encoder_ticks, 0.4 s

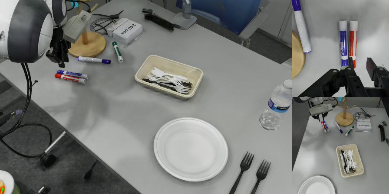R joints 19 44 22 -92 -20 132 -65, 548 418 94, -1 0 -100, -91 -41 1, 28. Camera 107 -338 841, 50 43 -75, 65 -76 0
2261,2549,2298,996,1819,3555,1306,28

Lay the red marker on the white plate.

2246,2563,2282,979,1818,3590,1282,28
